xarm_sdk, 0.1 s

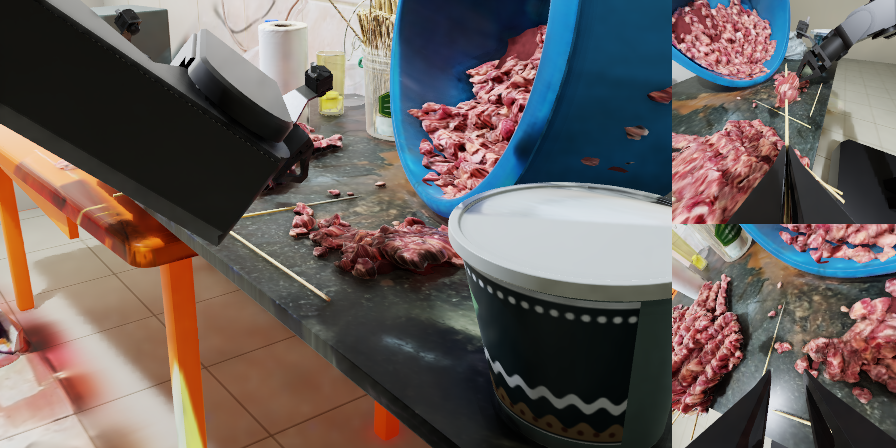R 539 37 93, 62 36 -70, 14 -92 -36, 35. L 466 285 136, 39 -85 -35, -91 -42 0, 3. Camera 69 -748 389, 52 76 -38, 82 -57 0
right.set_servo_cartesian([538.6, 37.2, 92.7, -152.7, -38.4, -9.3])
right.set_gripper_position(296)
left.set_servo_cartesian([465.9, 285.3, 136.4, 179.6, -69.6, -64.8])
left.set_gripper_position(21)

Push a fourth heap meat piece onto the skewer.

right.set_servo_cartesian([548.9, 39.3, 77.6, -162.3, -41.6, -4.6])
right.set_gripper_position(307)
left.set_servo_cartesian([465.9, 285.3, 136.5, 179.4, -69.6, -64.6])
left.set_gripper_position(0)
